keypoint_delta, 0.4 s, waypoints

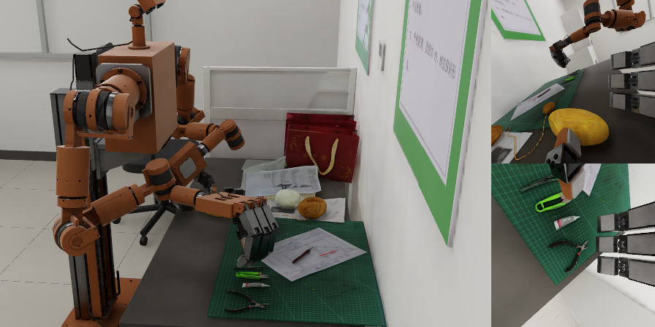R 11 761 1405, 0 100 -1, -4 1 100, 54, tips -134 -49 134, -154 -111 132, -132 -141 130, -108 -166 117. L -143 804 1900, 78 13 -61, -57 -28 -78, 83, tips -131 52 136, -176 145 126, -150 173 125, -124 198 113. Camera 866, 0 34 94, 100 0 0

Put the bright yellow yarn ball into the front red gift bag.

R500500500500500505500499496t500500500i501501500m500500500r501501500 L500508502501498503498496494t500500500i500500500m500500500r501499500
